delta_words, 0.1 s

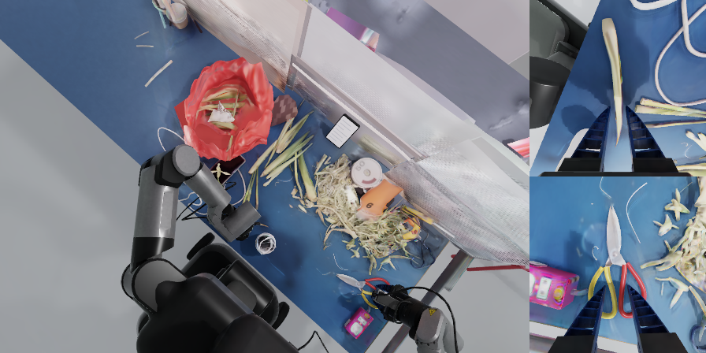R 426 1210 -265, -31 94 15, 43 0 90, 40. L -68 1211 -7, 0 100 -1, 8 1 100, 27. Camera 1230, 1 99 14, 100 -1 0

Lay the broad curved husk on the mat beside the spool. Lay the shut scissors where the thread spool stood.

R up 5 near 1 tipaway 0 open 1 L left 1 up 5 away 1 tipaway 0 open 1
